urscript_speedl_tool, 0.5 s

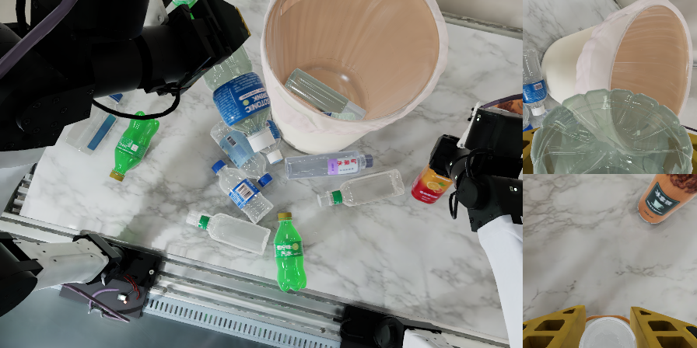R 370 622 147, 35 83 44, 91 -17 -39, 28. L -50 391 226, 55 68 48, 70 -69 18, 60. Camera 759, 0 99 16, 100 0 0

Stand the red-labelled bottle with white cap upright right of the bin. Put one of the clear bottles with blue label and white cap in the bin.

speedl(in_tool([0.070, -0.038, 0.043, -0.09, 0.57, 0.47]), a=5) # right
rq_move(198) # right
speedl(in_tool([0.025, 0.120, 0.111, -0.23, 0.18, 0.16]), a=5) # left
rq_move(106) # left
